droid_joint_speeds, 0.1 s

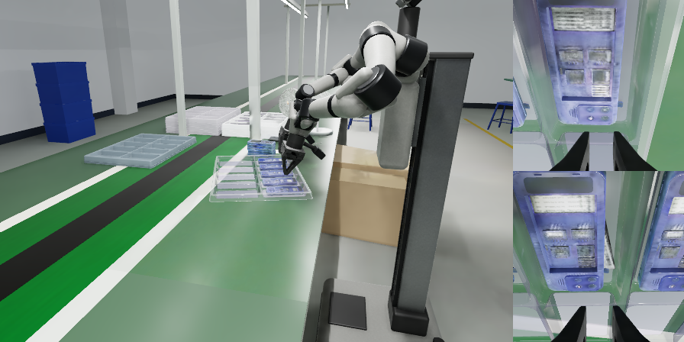R joints -38 58 -61 -118 -90 -38 -41, 404 -109 89, 38 15 -91, -33 94 1, 14. L joints -21 70 -53 -138 -67 -12 -71, 334 144 87, 25 6 -97, -31 95 -3, 13. Camera 130 1278 477, 25 -91 -32, -96 -26 0

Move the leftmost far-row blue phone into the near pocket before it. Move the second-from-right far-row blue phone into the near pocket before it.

[0.07, 0.00, 0.26, -0.08, 0.04, -0.11, -0.07, 0.86, -0.13, -0.01, 0.03, 0.02, 0.07, -0.03, -0.01, 0.85]
